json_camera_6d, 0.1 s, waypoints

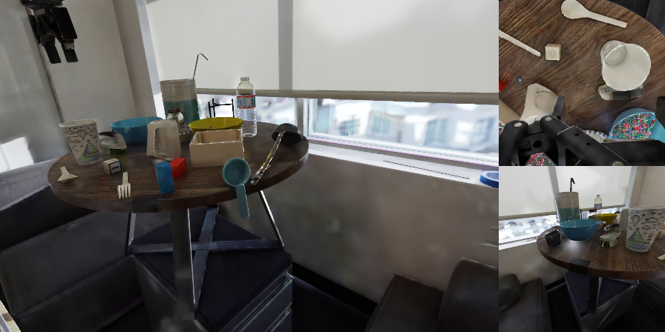R -429 -239 612, 8 90 43, -81 -19 55, 88. Camera 241, -5 -93 -37
{"arm": {"position": [-0.429, -0.239, 0.612], "rotation": [-0.575, 0.399, -0.715, -0.814, -0.189, 0.549], "gripper": 0.088}}

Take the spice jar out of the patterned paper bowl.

{"arm": {"position": [-0.394, -0.278, 0.600], "rotation": [-0.536, 0.499, -0.681, -0.830, -0.164, 0.533], "gripper": 0.088}}
